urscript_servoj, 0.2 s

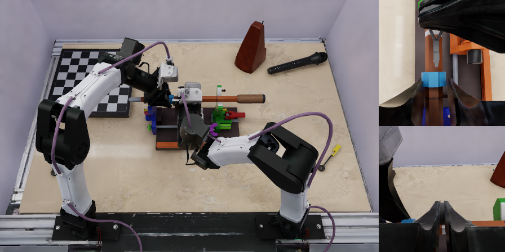R joints 57 106 52 64 57 -7, 371 -3 197, 100 -1 9, 0 -100 -3, 6. L joints -19 112 93 -48 50 59, 374 57 140, -1 -81 -59, -100 0 3, 27. Camera -165 -13 957, 48 1 -88, 0 -100 -1
servoj([0.9908, 1.8582, 0.9066, 1.1253, 0.9883, -0.1141]) # right
rq_move(238) # right
servoj([-0.3393, 1.9532, 1.6172, -0.8318, 0.8759, 1.0340]) # left
rq_move(175) # left

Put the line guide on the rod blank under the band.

servoj([0.9718, 1.8564, 0.9071, 1.0675, 0.9434, -0.0902]) # right
rq_move(255) # right
servoj([-0.3332, 1.9584, 1.6273, -0.8473, 0.8768, 1.0484]) # left
rq_move(209) # left
